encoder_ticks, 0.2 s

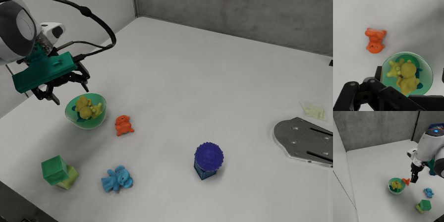R joints 8 18 13 -131 -26 153 -7, 529 190 224, 16 -8 -98, -76 63 -18, 87. Camera 235 -294 670, 59 34 -73, 46 -89 -4
2137,2249,2190,561,1752,3790,1964,87

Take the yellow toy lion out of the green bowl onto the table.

2156,2342,2188,640,1698,3808,1910,87
